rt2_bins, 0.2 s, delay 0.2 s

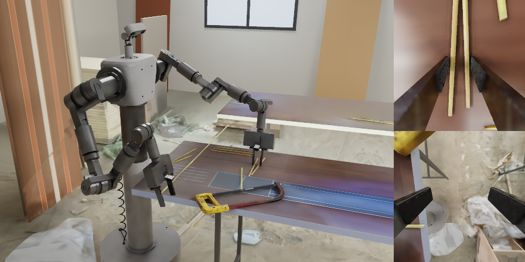R 400 -438 59, 27 -1 -96, -1 -100 1, 94. L 677 144 15, 0 -24 -97, -100 5 -1, 35. Camera 984 -1680 867, -32 88 -34, 94 34 0

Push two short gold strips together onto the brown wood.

0 128 128 128 128 128 128 2 128 128 128 128 129 128 255
